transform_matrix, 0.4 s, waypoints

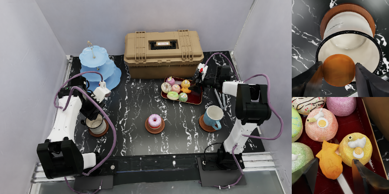R 426 -219 75, 45 80 -39, 88 -47 4, 41. L 233 314 139, 24 -18 -95, -70 -72 -4, 39. Camera -163 50 934, 52 0 -86, -4 -100 -2
right matrix: 0.151 0.880 0.451 0.426 0.359 -0.474 0.804 -0.219 0.921 0.041 -0.387 0.075; gripper: 0.041
left matrix: 0.676 -0.697 0.239 0.233 -0.674 -0.716 -0.181 0.314 0.297 -0.039 -0.954 0.139; gripper: 0.039

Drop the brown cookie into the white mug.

right matrix: 0.173 0.892 0.417 0.419 0.337 -0.451 0.826 -0.214 0.925 -0.002 -0.379 0.070; gripper: 0.042
left matrix: 0.674 -0.706 0.218 0.221 -0.672 -0.709 -0.215 0.310 0.306 -0.002 -0.952 0.142; gripper: 0.027
